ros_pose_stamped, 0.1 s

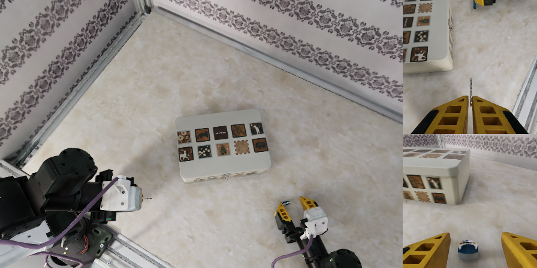R 334 -173 46, 71 66 -26, 69 -72 4, 51. L 149 161 168, 37 -61 -70, -86 -51 -1, 1. Camera 164 12 752, 30 16 -94, 49 -87 1
right_pose: {position: {x: 0.3336, y: -0.1731, z: 0.0459}, orientation: {x: -0.733, y: -0.306, z: -0.569, w: 0.212}}
right_gripper: {position: 0.0508}
left_pose: {position: {x: 0.1487, y: 0.1606, z: 0.1684}, orientation: {x: 0.801, y: -0.456, z: 0.339, w: 0.186}}
left_gripper: {position: 0.0012}

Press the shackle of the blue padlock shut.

right_pose: {position: {x: 0.3206, y: -0.1768, z: 0.0677}, orientation: {x: -0.749, y: -0.302, z: -0.548, w: 0.216}}
right_gripper: {position: 0.0514}
left_gripper: {position: 0.0000}
